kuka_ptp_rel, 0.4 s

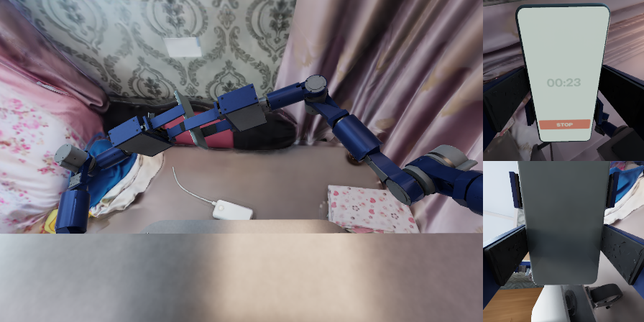R joints -48 93 56 -54 91 73 -13, 486 116 436, -17 94 -30, 37 -22 -90, 73. L joints -98 -99 74 -83 -99 86 20, 519 146 443, 31 -89 33, -37 21 90, 73. Torso joints 13. Base. Camera 118 0 901, 50 1 -86, 0 -100 -1

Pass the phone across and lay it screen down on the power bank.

R: PTP_REL {A1 0.00, A2 0.00, A3 0.00, A4 -0.06, A5 -0.26, A6 -0.06, A7 0.08}
R: GRIP(58.3)
L: PTP_REL {A1 -0.01, A2 0.01, A3 -0.01, A4 0.08, A5 -0.24, A6 0.04, A7 -0.07}
L: GRIP(86.0)
